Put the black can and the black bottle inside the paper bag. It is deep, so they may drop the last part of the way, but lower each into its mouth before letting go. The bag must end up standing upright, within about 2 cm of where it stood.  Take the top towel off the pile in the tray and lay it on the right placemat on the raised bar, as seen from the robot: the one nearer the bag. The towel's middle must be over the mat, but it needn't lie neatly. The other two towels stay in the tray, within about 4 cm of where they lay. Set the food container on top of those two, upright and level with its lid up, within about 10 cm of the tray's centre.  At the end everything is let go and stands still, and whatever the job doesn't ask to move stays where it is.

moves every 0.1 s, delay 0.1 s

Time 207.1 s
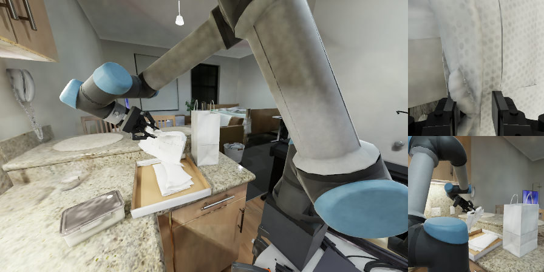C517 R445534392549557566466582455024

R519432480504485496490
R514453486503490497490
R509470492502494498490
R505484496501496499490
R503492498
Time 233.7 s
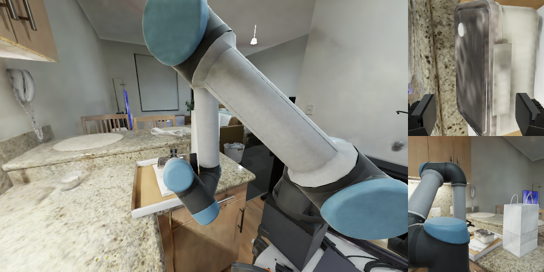C517 R466573382475539589511592462058

R505490490
R502496495
R501498498
hold
hold
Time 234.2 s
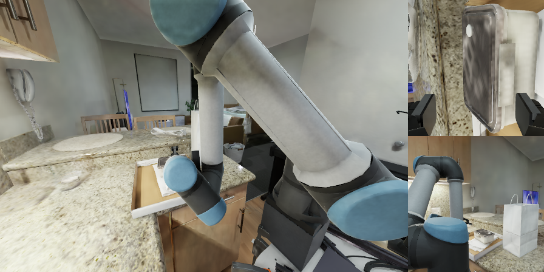C517 R467570380475539589511592462058

hold
hold
hold
hold
hold
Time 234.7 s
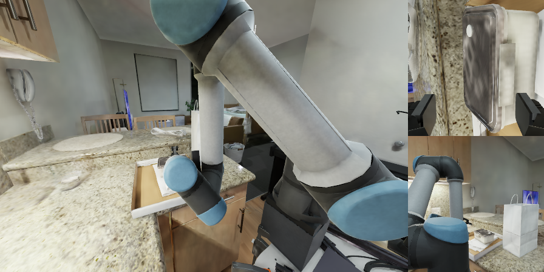C517 R467570380475539589511592462058

hold
hold
hold
hold
hold
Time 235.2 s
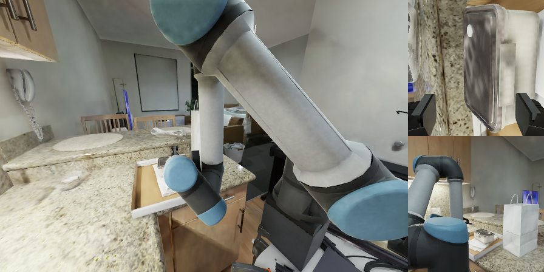C517 R467570380475539589511592462058

hold
hold
hold
hold
hold
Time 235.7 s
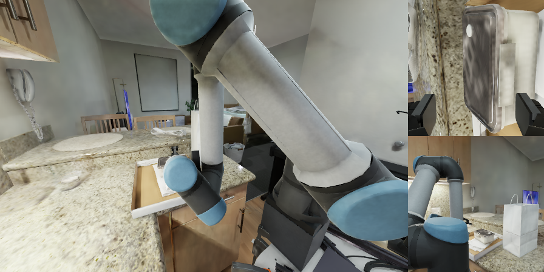C517 R467570380475539589511592462058

done
